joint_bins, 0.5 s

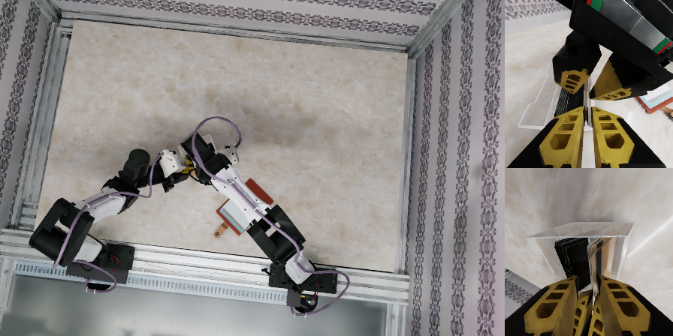R joints 46 113 83 -38 -3 111, 304 36 69, 22 30 -93, -86 -38 -33, 24. L joints -23 92 26 32 35 13, 284 67 69, 38 -80 -47, -87 -48 11, 7. Camera 55 -150 1451, 18 2 -98, 11 -99 0

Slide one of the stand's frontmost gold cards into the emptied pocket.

128 128 129 127 128 128 66 128 128 128 129 129 128 18
